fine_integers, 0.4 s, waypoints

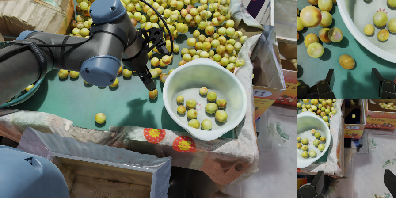R 372 -365 410, 46 0 -89, -1 -100 0, 88. L 587 41 107, 5 -32 -95, -89 -45 11, 58. Camera 154 15 757, 49 3 -87, 8 -100 1
37231,-36486,41008,30497,-169,7440,8760,58724,4115,10689,24560,-14847,3031,5800

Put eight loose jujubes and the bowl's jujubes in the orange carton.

37232,-36486,41012,30497,-169,7441,8760,58759,5056,7890,22509,-17596,4169,5818
